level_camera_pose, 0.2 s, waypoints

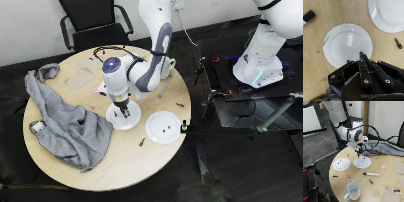R -134 847 460, 2 100 -1, 43 -2 -90, 7. Camera 925, 0 85 53, 100 0 0
R467712365502600499543498410007

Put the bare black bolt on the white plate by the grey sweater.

R464717365500600500541500409000
